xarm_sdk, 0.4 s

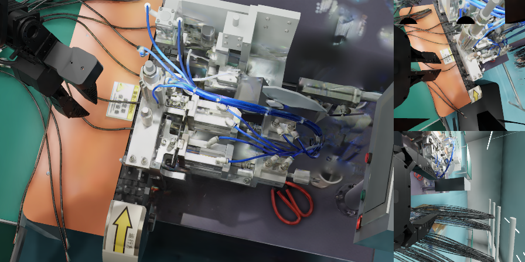R 271 -235 224, 96 13 -25, 13 -99 0, 108. L 394 377 57, 3 -27 -96, -99 10 -6, 19. Camera 164 41 1114, 25 13 -96, 46 -89 0
right.set_servo_cartesian([270.9, -235.1, 223.7, 179.3, -75.5, 8.4])
right.set_gripper_position(850)
left.set_servo_cartesian([394.1, 376.7, 56.8, -176.4, -15.6, -96.9])
left.set_gripper_position(147)

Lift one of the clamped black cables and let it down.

left.set_servo_cartesian([421.5, 365.3, 55.8, -176.1, -16.1, -75.5])
left.set_gripper_position(179)
